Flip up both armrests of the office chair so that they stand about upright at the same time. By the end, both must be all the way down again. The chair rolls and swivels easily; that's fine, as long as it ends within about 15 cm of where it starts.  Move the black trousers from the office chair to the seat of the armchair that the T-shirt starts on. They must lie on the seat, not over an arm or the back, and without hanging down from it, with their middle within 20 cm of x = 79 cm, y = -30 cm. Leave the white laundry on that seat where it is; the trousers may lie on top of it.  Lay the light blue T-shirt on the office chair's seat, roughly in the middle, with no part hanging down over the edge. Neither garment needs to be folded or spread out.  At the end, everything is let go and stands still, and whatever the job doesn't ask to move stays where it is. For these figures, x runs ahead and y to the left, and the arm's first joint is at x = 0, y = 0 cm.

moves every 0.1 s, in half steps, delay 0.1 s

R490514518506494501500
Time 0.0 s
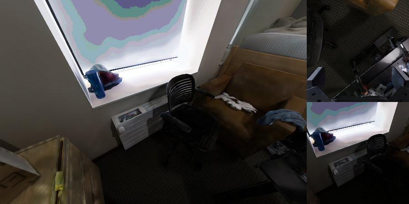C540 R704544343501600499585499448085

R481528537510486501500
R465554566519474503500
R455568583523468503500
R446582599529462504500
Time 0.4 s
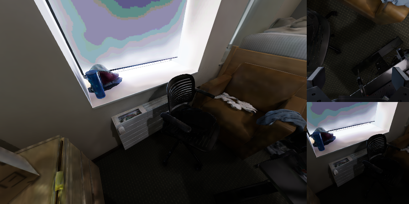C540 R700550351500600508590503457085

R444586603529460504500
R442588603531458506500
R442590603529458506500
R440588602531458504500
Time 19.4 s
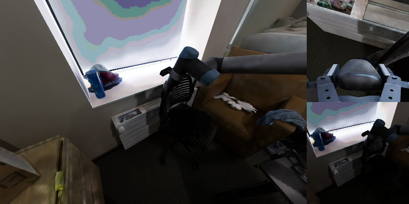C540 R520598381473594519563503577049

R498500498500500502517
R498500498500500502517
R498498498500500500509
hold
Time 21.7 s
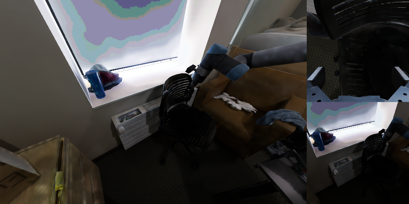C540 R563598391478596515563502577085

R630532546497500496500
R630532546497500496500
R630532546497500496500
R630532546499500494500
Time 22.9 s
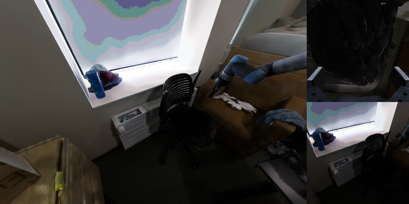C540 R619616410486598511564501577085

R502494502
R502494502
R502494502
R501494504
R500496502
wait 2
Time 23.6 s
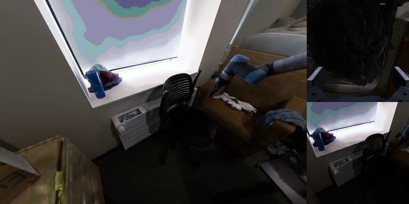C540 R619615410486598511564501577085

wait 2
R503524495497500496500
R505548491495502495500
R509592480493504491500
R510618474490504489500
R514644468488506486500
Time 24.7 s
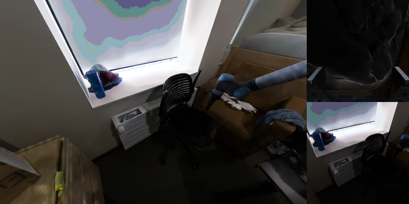C540 R623649403498600502568500573085

R500578488495500495500
R499566490
R499568492
R499568494
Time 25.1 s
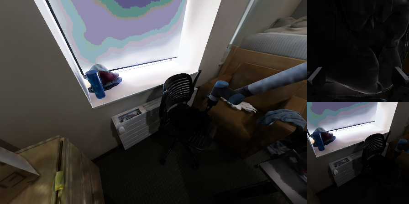C540 R623661402500600500568500573085

R499568496
R499562496
R499558496
R499538494500500500460
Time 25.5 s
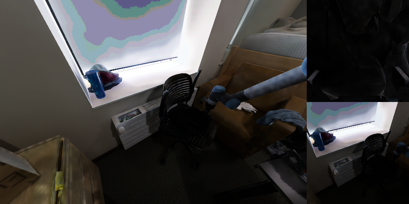C540 R623672402500600500568500573085

R499522496500500500460
R501508494500500500460
R501508496498500498460
R501508496498500498460
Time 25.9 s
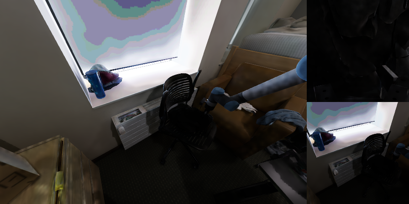C540 R623674402500600500568500573056

R500508498500500498460
R499506496500500500460
R499506496
R499506496
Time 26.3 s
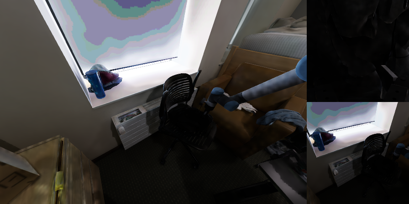C540 R623675402500600500568500573055

R499506496
R499506496
R499506496
R499506496
R501506496
R499506496
R499506496
R499506496
R499506496
R499506496
R499506496
R499506496
R503480493
R507454491
R512414488
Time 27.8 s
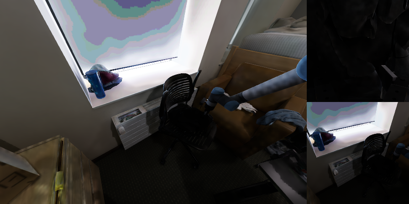C540 R624673401500600500568500573055

R515394490
R515378490
R515378492
R517378491
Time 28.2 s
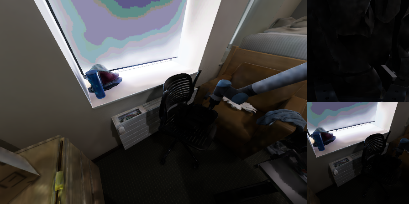C540 R626654399500600499568500573055

R519380493
R526390498
R533400503
R546414514
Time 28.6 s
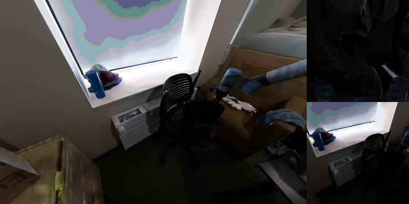C540 R630634399500600499568500573054

R555422520
R578436535
R593444543
R615464556
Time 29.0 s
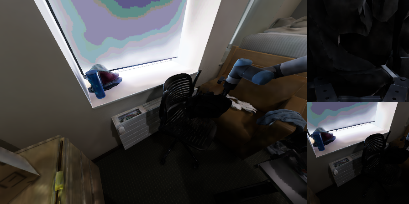C540 R641621403500600499568500573054

R625476565
R635486565500502500490
R638488561502504500490
R642492546500506500490
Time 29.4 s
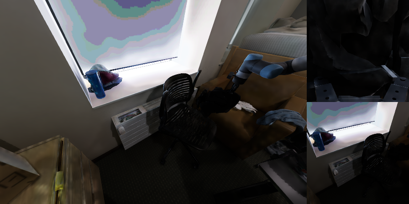C540 R664617414500600499569500573054

R645492540502506500490
R647492527500508500490
R650492519502510500490
R650494515500510500490
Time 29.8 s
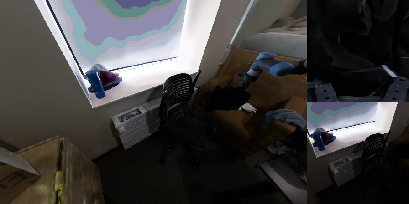C540 R690616420500600499572500570054

R650496515500508500490
R643498526
R638502535
R626508550500496500490
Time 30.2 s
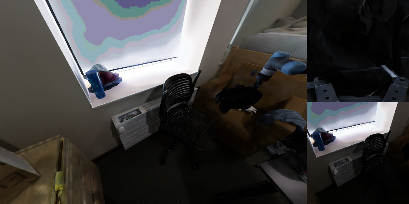C540 R717616424500600499575500566054

R620510560500494500490
R612514573500488500490
R608516579500486500490
R603518586500484500490
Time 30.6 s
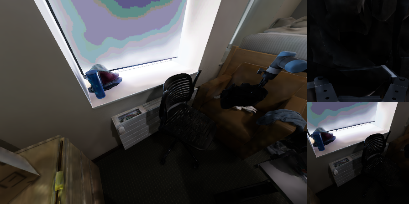C540 R739617435500600500572500570054

R603518586500484500490
R583528569500486500490
R562536550500488500490
R532554524
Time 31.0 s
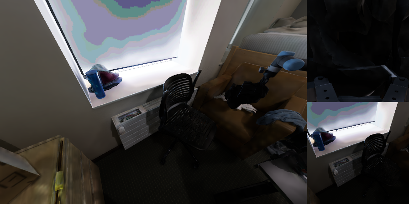C540 R756620449501600500565500576054

R520562511
R512568498
R515566492
R520558485
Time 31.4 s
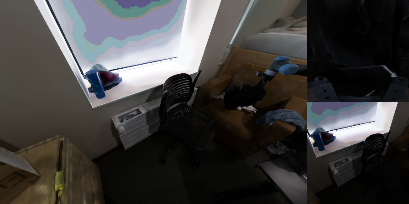C540 R760630452501600500563499578053

R525552480
R533544475
R534542473
R538538470
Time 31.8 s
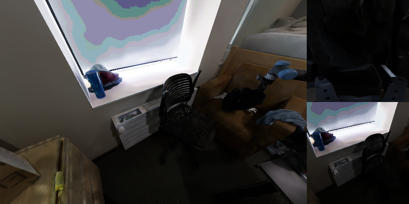C540 R765638448501600500563499578053

R536538471
R536534471
R532532473
R519522481
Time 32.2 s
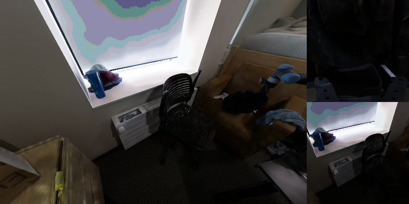C540 R771643444501600500563499578053

R509514491
R499508496
R500506498
R500506498
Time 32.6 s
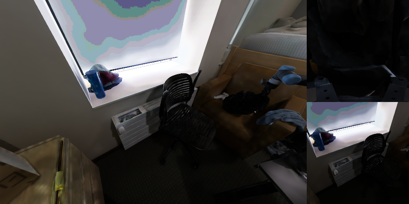C540 R773644442501600500563499578053

R500506498
R500506498
hold
hold
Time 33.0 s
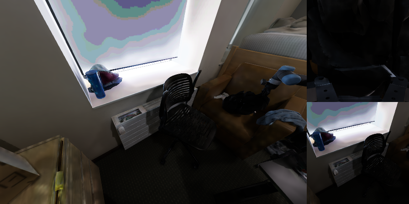C540 R773645442501600500563500578053

hold
hold
R503516495
R509532493
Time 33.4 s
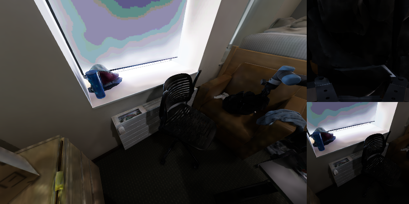C540 R773645442500600500563500578053

R515546490
R514548488
R510546488
R508542489498500500460
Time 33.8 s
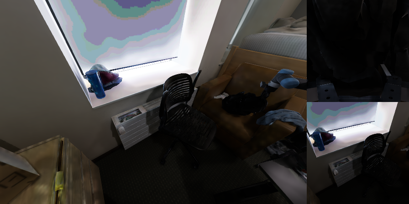C540 R776652441501600500563499577051

R503528493498500502460
R499514496498500502460
hold
hold
